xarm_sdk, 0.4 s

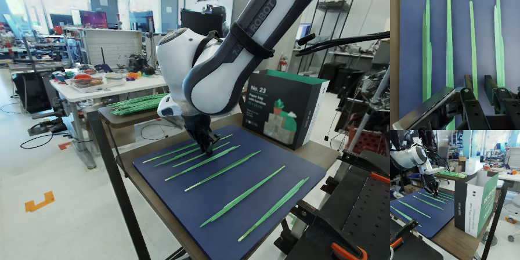R 658 79 27, 0 -37 -93, -100 -1 0, 23. Camera 290 437 361, 68 -57 -46, -62 -78 4
arm.set_servo_cartesian([658.3, 79.3, 27.3, -179.9, -22.0, -89.6])
arm.set_gripper_position(220)

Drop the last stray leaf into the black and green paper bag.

arm.set_servo_cartesian([657.7, 78.3, 27.6, -179.9, -22.0, -89.6])
arm.set_gripper_position(1)
